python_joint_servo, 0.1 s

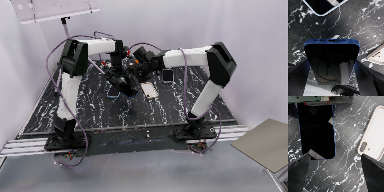R joints 51 78 57 -24 11 11, 251 -39 151, 58 41 -70, 58 -81 1, 85. L joints -36 119 102 -73 0 -76, 294 44 95, -1 0 -100, 64 -77 -1, 72. Camera -503 -10 719, 75 -6 -66, -9 -100 0
right.servo_j([0.898, 1.370, 0.995, -0.413, 0.195, 0.186])
right.gripper.move(0.085)
left.servo_j([-0.635, 2.076, 1.784, -1.281, 0.003, -1.333])
left.gripper.move(0.072)

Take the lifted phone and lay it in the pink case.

right.servo_j([0.972, 1.374, 1.005, -0.438, 0.191, 0.198])
left.gripper.move(0.055)
